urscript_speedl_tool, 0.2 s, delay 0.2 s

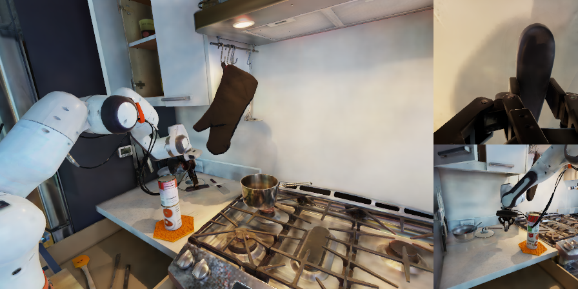R -149 485 1034, 19 98 7, -32 -1 95, 31. Camera 563, -2 25 97, 100 8 0

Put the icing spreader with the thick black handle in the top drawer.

speedl(in_tool([0.242, -0.014, -0.019, 0.00, 0.00, 0.00]), a=5)
rq_move(254)
